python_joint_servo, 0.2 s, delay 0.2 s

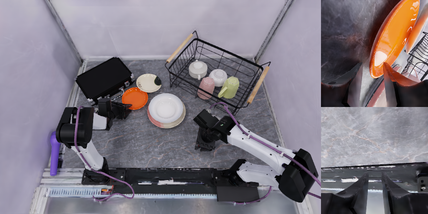R joints 44 66 45 -56 0 60, 122 -139 101, 16 16 -97, -24 -95 -20, 21. L joints 0 102 29 33 15 -78, 371 221 21, 73 -28 -63, 60 -19 78, 29. Camera -154 7 969, 49 3 -87, 2 -100 -3
right.servo_j([0.768, 1.147, 0.786, -0.975, -0.002, 1.039])
right.gripper.move(0.021)
left.servo_j([-0.007, 1.773, 0.500, 0.571, 0.268, -1.369])
left.gripper.move(0.029)

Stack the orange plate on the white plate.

left.servo_j([-0.022, 1.780, 0.524, 0.553, 0.252, -1.361])
left.gripper.move(0.030)
